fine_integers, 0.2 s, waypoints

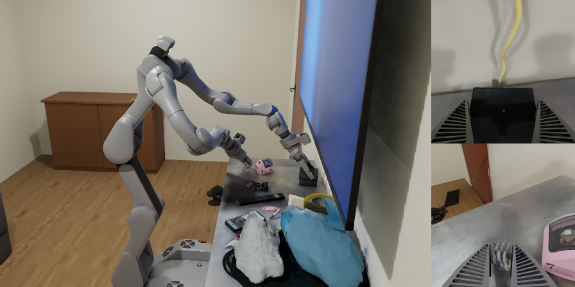R 419 206 29, 40 62 -67, 84 -54 0, 35. L 756 41 59, 60 -7 -80, -13 -99 0, 110. Base. Camera 460 -1829 887, -10 93 -34, 99 11 0
41869,20604,2884,-22489,-12276,-10019,3509,75644,4104,5931,29367,-1889,9855,11026,0,0,0

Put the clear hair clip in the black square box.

41889,20604,2900,-22488,-12277,-10023,2613,75636,4070,5939,29360,-1891,9870,10485,-2,-3,1
